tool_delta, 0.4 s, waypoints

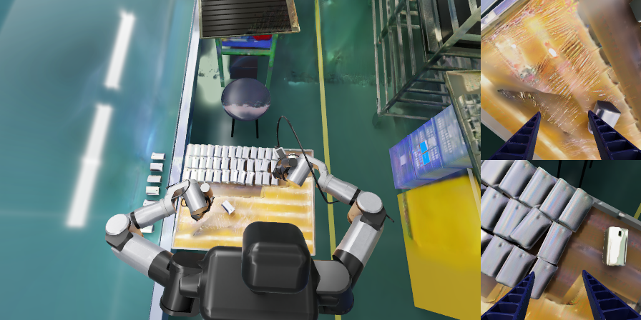R 191 1235 398, -17 92 36, 90 0 44, 62. L -167 1235 200, 0 100 0, 57 0 82, 62. Camera 1319, -1 94 34, 100 1 0

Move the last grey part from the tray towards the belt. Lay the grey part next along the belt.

R504526501499501503501 L483519500500500505501
